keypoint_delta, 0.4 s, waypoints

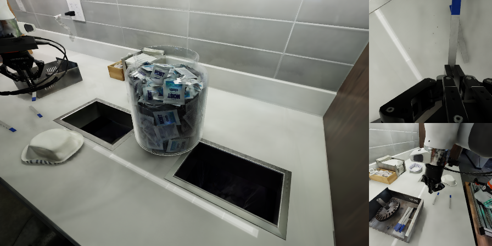R -546 314 605, 1 100 0, -84 1 -54, 9. Camera 395, 2 61 79, 100 -3 0

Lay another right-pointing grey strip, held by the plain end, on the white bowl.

R499486493492499480502499522
